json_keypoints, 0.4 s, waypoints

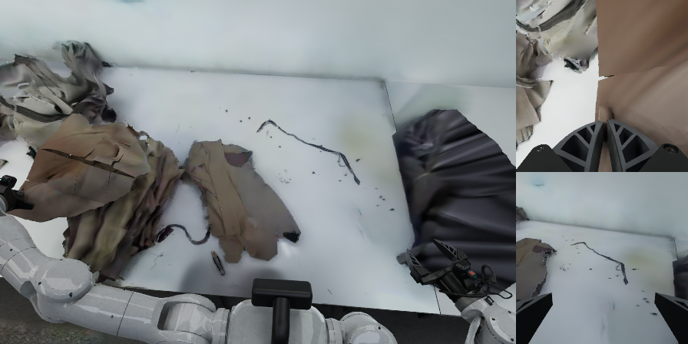R 257 -412 295, 89 38 -27, 39 -92 1, 89. L 350 842 281, 63 34 -70, -3 -89 -46, 9. Camera -95 43 1141, 57 3 -82, 8 -100 1
{"right": {"points": [151.0, -457.1, 326.9, 235.9, -361.6, 294.5, 278.9, -461.9, 295.2]}, "left": {"points": [273.7, 801.0, 365.0, 349.2, 828.5, 274.7, 350.1, 854.6, 288.1]}}

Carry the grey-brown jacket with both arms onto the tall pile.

{"left": {"points": [273.0, 799.0, 366.5, 348.2, 804.7, 265.0, 350.4, 875.3, 302.0]}}
